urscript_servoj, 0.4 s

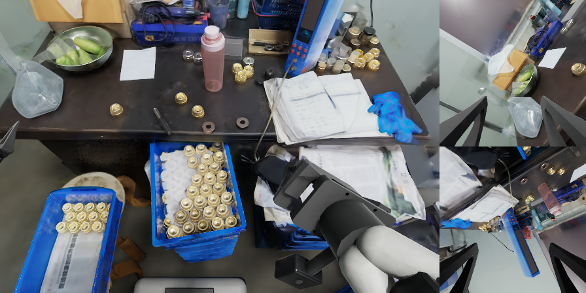R joints 45 68 126 -142 27 -40 -88, 275 -263 287, 77 -2 -63, 33 86 38, 89. L joints 35 52 58 -142 16 4 -24, 456 338 220, 97 -25 2, -12 -54 -83, 66. Camera 139 -118 619, 52 -1 -86, -1 -100 1
servoj([0.7898, 1.1895, 2.1923, -2.4811, 0.4682, -0.7049, -1.5310]) # right
rq_move(2) # right
servoj([0.6027, 0.9114, 1.0076, -2.4757, 0.2845, 0.0613, -0.4193]) # left
rq_move(69) # left

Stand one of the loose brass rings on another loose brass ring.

servoj([0.1978, 0.8501, 0.3241, -2.3904, 0.4469, 0.3880, -0.0382]) # left
rq_move(67) # left
